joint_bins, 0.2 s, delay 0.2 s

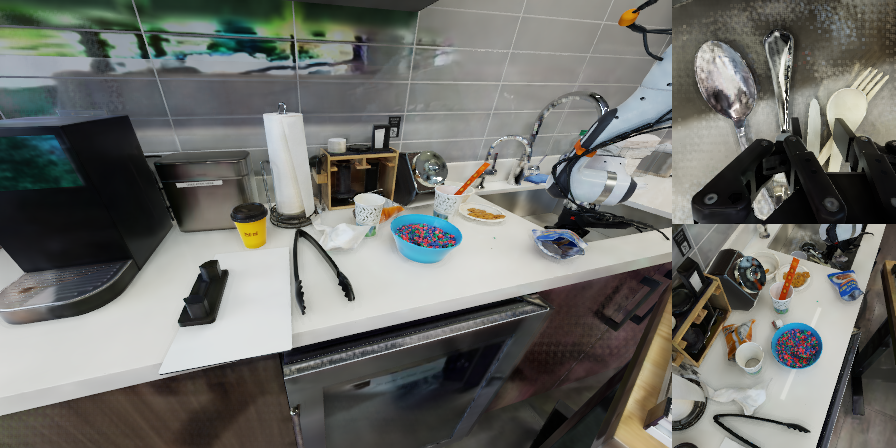R joints -43 52 -4 -117 20 169 -29, 343 -412 -134, 0 0 -100, 61 80 0, 36. Camera 186 667 370, 74 -47 -49, -54 -84 0

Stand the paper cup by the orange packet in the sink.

128 128 128 128 128 128 128 101
